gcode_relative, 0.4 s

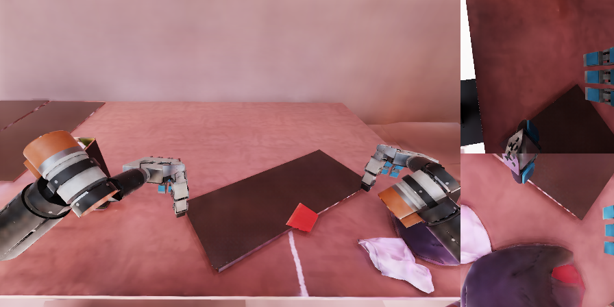R 669 -503 94, -24 19 -95, -47 83 28, 140, tips -102 -34 150, -161 -197 129, -135 -219 125, -105 -236 123. L 555 156 124, -34 1 -94, 86 40 -31, 105, tips -103 46 145, -134 170 142, -105 186 141, -74 199 139. Base. Head 0 36. Camera 123 1 615, 81 -1 -59, -1 -100 1

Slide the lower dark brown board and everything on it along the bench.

T1 G91 G1 X0.0 Y0.0 Z0.0 A0.0 B0.0 C0.0 S141.5
T2 G91 G1 X0.0 Y0.0 Z0.0 A0.0 B0.0 C0.0 S106.8
M100 (base) 4.1 -1.9 0.0
